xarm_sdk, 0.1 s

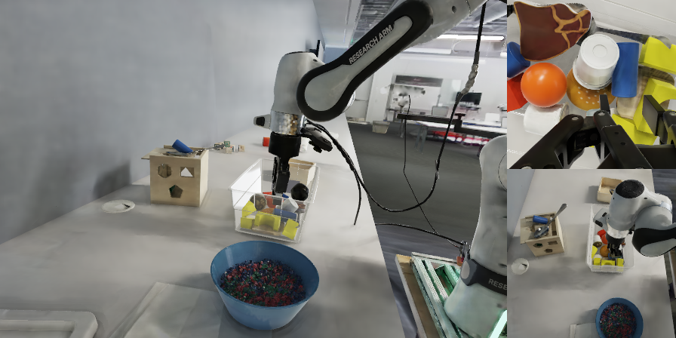R 469 -69 78, 4 0 -100, -28 96 -1, 38. Camera 355 626 359, 24 -93 -29, -96 -27 8
arm.set_servo_cartesian([469.1, -69.1, 77.7, -179.4, 2.4, -163.8])
arm.set_gripper_position(365)

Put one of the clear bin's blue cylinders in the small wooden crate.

arm.set_servo_cartesian([471.8, -65.3, 57.7, -180.1, 2.7, -164.1])
arm.set_gripper_position(370)
